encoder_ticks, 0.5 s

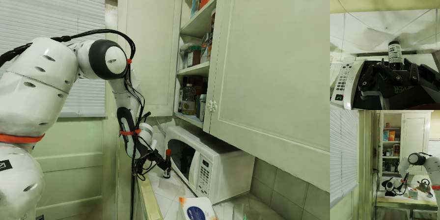R joints 12 22 4 -127 -107 145 140, 619 91 69, 68 -37 -64, 48 88 0, 74. Camera 53 -404 503, 71 69 -13, 70 -71 7
2181,2293,2088,604,829,3696,3641,74

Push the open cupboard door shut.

2185,2280,2093,591,836,3690,3641,74
